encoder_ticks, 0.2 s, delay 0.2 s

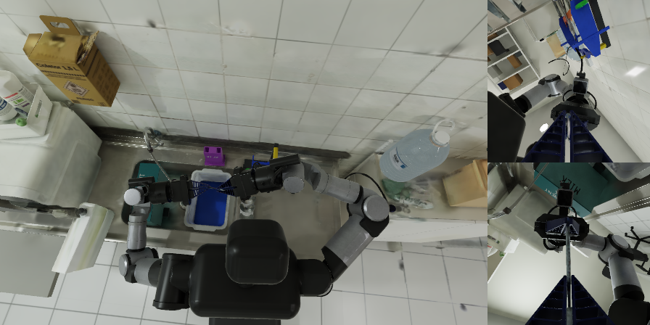R joints -92 -68 60 -117 -137 36 18, 288 102 455, -4 89 -46, -80 -30 -51, 8. L joints -8 43 17 -105 134 81 6, 316 153 381, 16 -99 1, 89 14 44, 7. Camera 53 12 1326, 37 0 -93, 2 -100 1
1001,1279,2728,714,494,2457,2249,8,1957,2541,2247,848,3576,2970,2112,7

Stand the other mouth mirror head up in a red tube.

1001,1279,2728,714,494,2457,2248,0,1957,2545,2247,846,3575,2969,2110,30
